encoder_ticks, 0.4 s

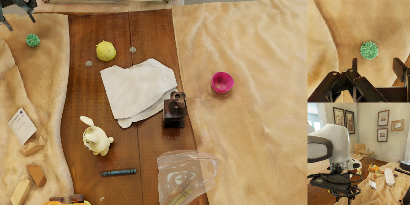R joints -2 -10 -28 -158 -11 149 -51, 340 -188 97, 0 0 -100, -51 86 0, 60. Camera 818 189 545, -45 -1 -89, -1 100 0
2020,1929,1727,253,1928,3741,1466,60

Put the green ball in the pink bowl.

2055,2078,1716,251,2070,3877,1363,60
